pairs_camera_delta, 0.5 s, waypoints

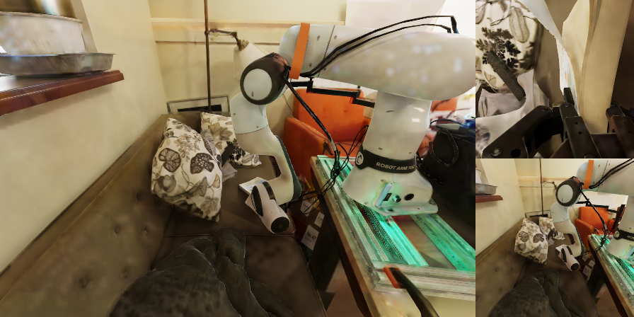R 87 179 980, -17 -14 98, 17 97 17, 24. Camera 78, 0 -87 -50

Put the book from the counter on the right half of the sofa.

position x=-9 y=+14 z=-7 rotation rx=+0.6 ry=-1.8 rz=+0.5 grip=+21
